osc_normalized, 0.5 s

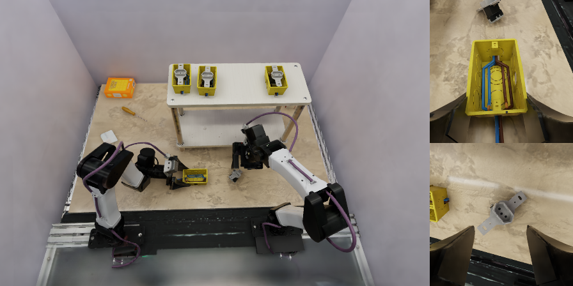R 231 -185 96, 36 27 -89, 6 -96 -26, 68. L 220 35 31, -7 -98 -18, -100 7 1, 60. Camera -166 -26 983, 50 -6 -87, -7 -100 3

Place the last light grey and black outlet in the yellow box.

[0.024, -0.043, -0.011, 0.276, 0.049, 0.466, -0.59, 0.000, 0.000, 0.000, 0.000, 0.000, 0.000, 0.55]
